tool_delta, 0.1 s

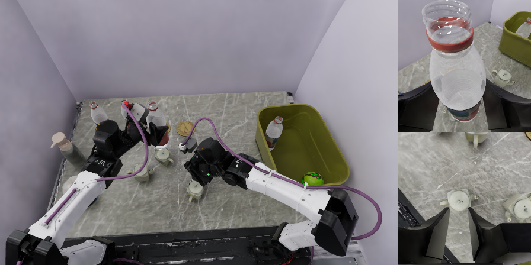R -10 774 359, -59 72 37, 55 1 84, 31. L -138 641 485, 63 7 77, 78 1 -63, 62. Camera 955, 0 82 57, 100 0 0

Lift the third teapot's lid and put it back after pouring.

R484498527497497502499 L503499500500501500495
